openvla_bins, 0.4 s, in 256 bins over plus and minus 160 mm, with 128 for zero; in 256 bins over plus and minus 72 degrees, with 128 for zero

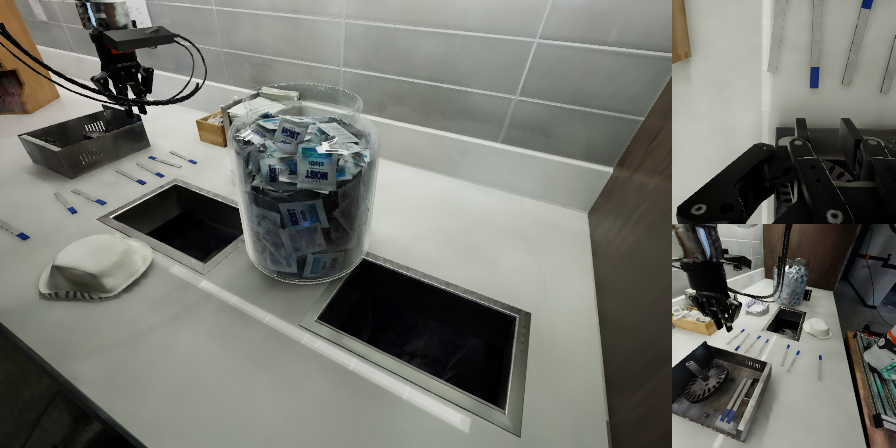R -474 -267 779, -4 79 61, -46 53 -71, 29. Camera 395, 3 -79 -61

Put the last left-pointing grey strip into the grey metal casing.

128 147 143 128 128 128 83
